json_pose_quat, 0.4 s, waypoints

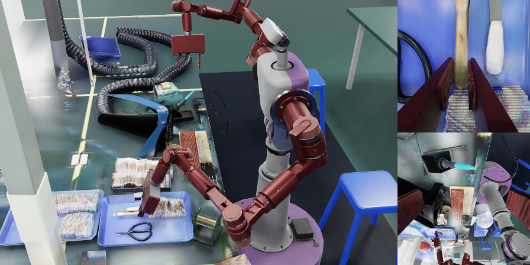R 340 -472 288, -2 31 -95, -100 -5 0, 91. L 599 263 26, 39 -1 -92, -2 -100 0, 14. Camera 507 1560 1284, -9 -82 -56, -99 10 0
{"right": {"position": [0.340, -0.472, 0.288], "rotation": [0.109, -0.717, 0.679, 0.114], "gripper": 0.091}, "left": {"position": [0.599, 0.263, 0.026], "rotation": [0.004, 0.979, -0.012, 0.202], "gripper": 0.014}}

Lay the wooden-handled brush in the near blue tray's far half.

{"right": {"position": [0.342, -0.473, 0.287], "rotation": [0.110, -0.717, 0.678, 0.113], "gripper": 0.092}, "left": {"position": [0.599, 0.263, 0.023], "rotation": [-0.001, 0.980, -0.012, 0.197], "gripper": 0.026}}
